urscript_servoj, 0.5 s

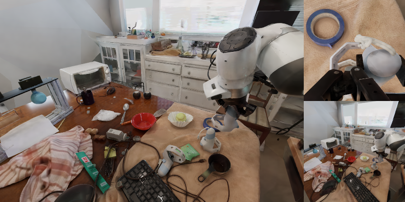R joints 16 -1 -14 -147 -41 126 -37, 384 -91 232, -17 -52 -84, -95 33 -2, 43. Camera 433 452 555, 45 -73 -52, -85 -52 -1
servoj([0.2741, -0.0131, -0.2426, -2.5724, -0.7221, 2.2073, -0.6541])
rq_move(131)

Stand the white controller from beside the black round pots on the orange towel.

servoj([0.2797, 0.1418, -0.2307, -2.7282, -0.7160, 2.4011, -0.3557])
rq_move(246)
